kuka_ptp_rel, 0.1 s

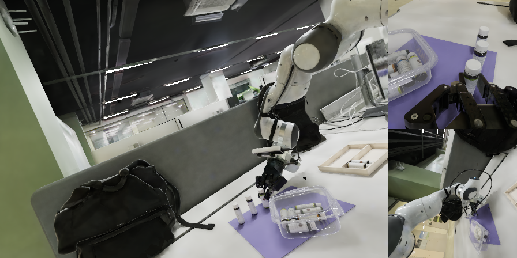R joints -3 66 -9 -78 69 95 33, 625 120 49, -14 90 -41, 99 15 -1, 23. Camera 48 597 431, 89 -46 -5, -44 -81 -37

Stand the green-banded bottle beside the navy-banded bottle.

GRIP(4.4)
